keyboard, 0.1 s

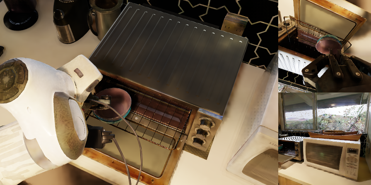R -111 637 368, 24 89 39, -97 20 13, 19. Camera 1145, 0 84 54, 100 0 0

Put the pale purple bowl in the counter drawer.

> a2 w1
